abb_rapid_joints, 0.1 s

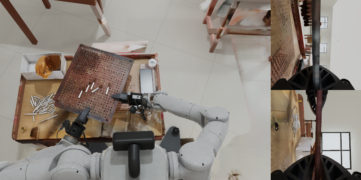R joints -41 -53 -6 -83 -46 -22 -35, 376 106 134, 12 99 3, 1 -3 100, 6. L joints 129 -11 -57 -114 -144 -17 -57, 306 232 139, 90 -44 -1, 0 -1 100, 7. Camera -49 -5 1299, 36 0 -93, -2 -100 0
T_ROB_R: MoveAbsJ [-40.8,-53.2,-5.5,-82.7,-46.3,-21.5,-34.8], vmax, fine, tool0;
T_ROB_R: g_MoveTo 5.8;
T_ROB_L: MoveAbsJ [128.9,-10.6,-57.3,-114.5,-143.7,-17.2,-56.6], vmax, fine, tool0;
T_ROB_L: g_MoveTo 6.9;

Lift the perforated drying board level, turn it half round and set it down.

T_ROB_R: MoveAbsJ [-41.9,-52.5,-6.2,-85.5,-46.8,-19.6,-33.9], vmax, fine, tool0;
T_ROB_R: g_MoveTo 0.0;
T_ROB_L: MoveAbsJ [128.9,-7.3,-57.9,-111.5,-143.7,-11.9,-58.7], vmax, fine, tool0;
T_ROB_L: g_MoveTo 0.0;
